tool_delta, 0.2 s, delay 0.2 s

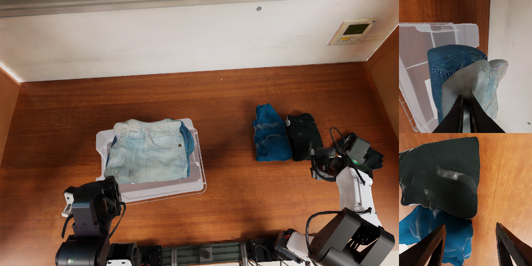R 396 859 248, -6 90 43, 8 43 -90, 55. L -258 691 141, -15 67 73, -2 -74 67, 9. Camera 955, -1 92 38, 100 1 0

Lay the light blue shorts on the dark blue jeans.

R500500500500500500499 L499482520509499499491
